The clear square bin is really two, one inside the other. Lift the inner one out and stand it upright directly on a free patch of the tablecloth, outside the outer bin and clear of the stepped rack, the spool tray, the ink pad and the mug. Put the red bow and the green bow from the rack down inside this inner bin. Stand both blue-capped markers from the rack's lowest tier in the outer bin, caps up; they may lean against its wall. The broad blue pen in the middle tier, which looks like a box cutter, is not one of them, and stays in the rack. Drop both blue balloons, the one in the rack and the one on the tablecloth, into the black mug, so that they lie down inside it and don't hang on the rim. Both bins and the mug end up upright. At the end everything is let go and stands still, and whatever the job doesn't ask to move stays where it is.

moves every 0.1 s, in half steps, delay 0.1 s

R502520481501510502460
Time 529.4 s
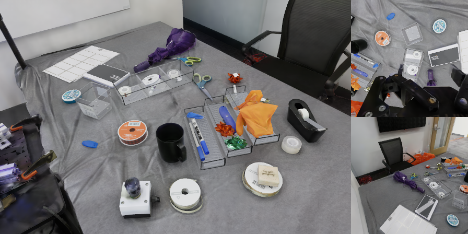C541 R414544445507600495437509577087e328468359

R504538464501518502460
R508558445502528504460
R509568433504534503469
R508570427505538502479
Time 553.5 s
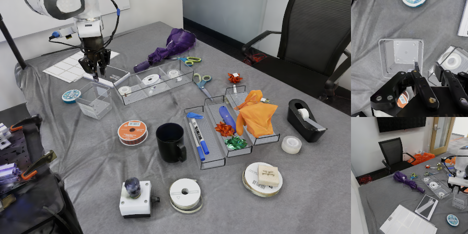C541 R423621443494599490547511587035e366475388

R496500496
R496498496
R496498497
R499496498
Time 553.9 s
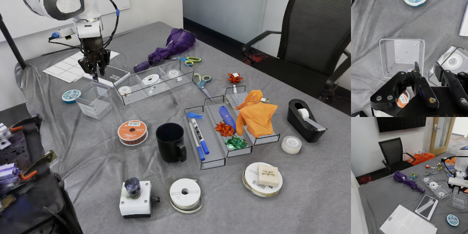C541 R423621443495599490547512587035e366475388

R499496498
R499496498
R499496498
R499496498
R499496498
R499496498
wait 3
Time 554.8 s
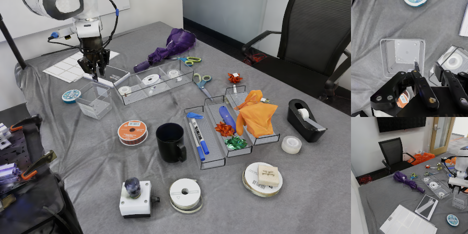C541 R423621443495599490547512587035e366475388

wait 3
R499512498
R498524496498498501500
R500524496
R501530497
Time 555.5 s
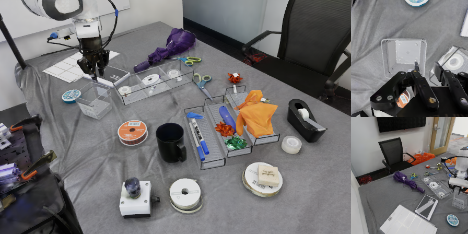C541 R422621442495599489547512588035e366475388

R504534500
R505536502
R505532502
R507532501
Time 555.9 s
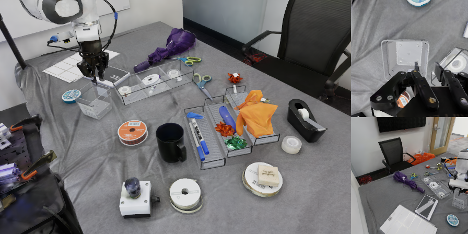C541 R421624441495599489546512588035e367476389

R507532501
R507532501
R506532499
R509526500
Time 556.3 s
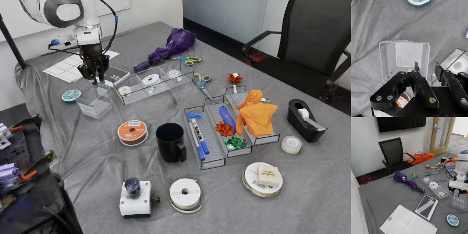C541 R421627441495599489546512588035e368477390

R509520500
R509516500
R509514500
R510514502500500500464
